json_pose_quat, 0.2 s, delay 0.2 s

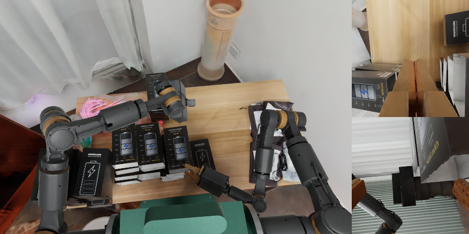R 232 -39 265, 51 86 -4, -9 0 -100, 72. L 481 -46 308, 24 -27 -93, -97 0 -25, 0. Camera 24 15 1162, 44 -2 -90, -7 -100 -1
{"right": {"position": [0.232, -0.039, 0.265], "rotation": [0.673, -0.688, 0.221, -0.158], "gripper": 0.072}, "left": {"position": [0.481, -0.046, 0.308], "rotation": [0.008, 0.684, -0.706, 0.184], "gripper": 0.000}}

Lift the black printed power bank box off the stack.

{"right": {"position": [0.219, -0.045, 0.296], "rotation": [0.672, -0.689, 0.221, -0.156]}, "left": {"position": [0.479, -0.047, 0.306], "rotation": [0.010, 0.683, -0.706, 0.186]}}
